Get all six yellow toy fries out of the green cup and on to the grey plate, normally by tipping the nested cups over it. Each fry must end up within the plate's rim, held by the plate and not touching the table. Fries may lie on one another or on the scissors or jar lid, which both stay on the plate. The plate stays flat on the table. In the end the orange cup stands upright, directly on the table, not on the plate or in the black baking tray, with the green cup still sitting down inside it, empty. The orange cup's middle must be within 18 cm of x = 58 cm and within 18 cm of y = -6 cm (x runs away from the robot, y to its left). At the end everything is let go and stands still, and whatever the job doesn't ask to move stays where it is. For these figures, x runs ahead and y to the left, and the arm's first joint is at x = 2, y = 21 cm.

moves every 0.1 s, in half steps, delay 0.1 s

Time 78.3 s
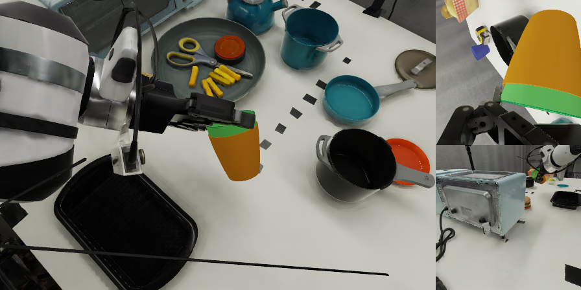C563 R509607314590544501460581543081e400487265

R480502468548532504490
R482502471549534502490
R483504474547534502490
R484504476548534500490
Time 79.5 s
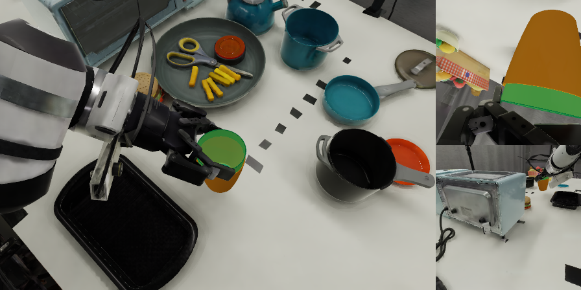C563 R505614304586550486497532595081e402488262

R504532502520516498490
R507528503517512496490
R509520506514508497490
R509518506510506497490
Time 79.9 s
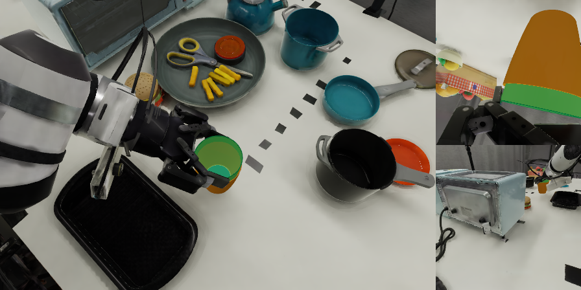C563 R504618303585551484503526597081e405490262

R510518506508504497490
R510520508505502498490
R510518508505502498490
R509514510505500498490
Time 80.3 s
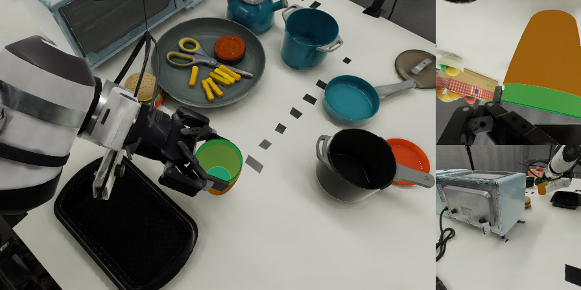C563 R504621303584551483504525597081e406491262

R509508510506500496490
R510504508506500496490
R510502508504500495490
R509502510504500495490
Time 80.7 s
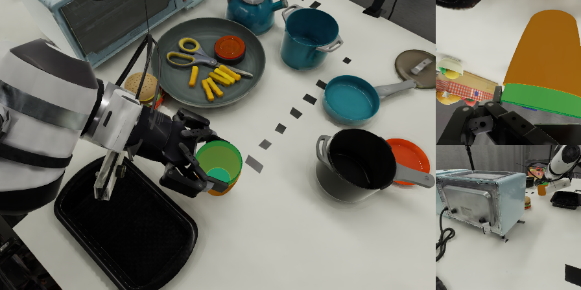C563 R504621303584551483505524597081e407492262

R507502509
R505502509
R504502506
hold
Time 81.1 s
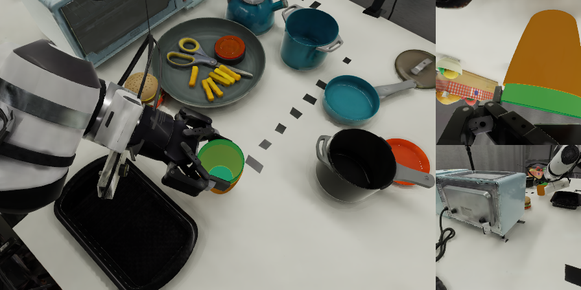C563 R505622304585550484505522597081e408492263

hold
hold
hold
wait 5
R499500497500500500514
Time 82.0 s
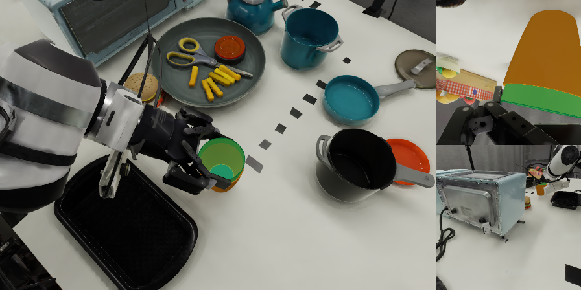C563 R505622305585550484505522597081e408493263

R499502497500500500508
R497500497500500500508
R495498496
R491492496
